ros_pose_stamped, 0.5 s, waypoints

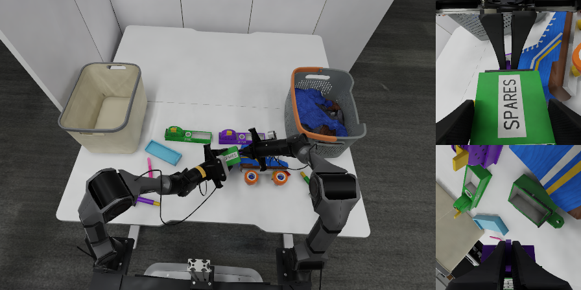R 374 -118 130, 20 75 -63, -70 -35 -63, 5. L 330 -58 145, 66 -64 -38, -69 -33 -64, 64. Camera -98 -29 973, 51 1 -86, 5 -100 2
right_pose: {position: {x: 0.3741, y: -0.1178, z: 0.1297}, orientation: {x: -0.817, y: 0.386, z: 0.077, w: 0.421}}
right_gripper: {position: 0.0050}
left_pose: {position: {x: 0.3303, y: -0.0582, z: 0.1447}, orientation: {x: -0.596, y: 0.581, z: -0.555, w: 0.000}}
left_gripper: {position: 0.0637}

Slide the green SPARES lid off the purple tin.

right_pose: {position: {x: 0.3949, y: -0.1349, z: 0.1281}, orientation: {x: -0.813, y: 0.408, z: 0.031, w: 0.413}}
right_gripper: {position: 0.0000}
left_pose: {position: {x: 0.3248, y: -0.0450, z: 0.1282}, orientation: {x: -0.615, y: 0.575, z: -0.540, w: -0.001}}
left_gripper: {position: 0.0522}
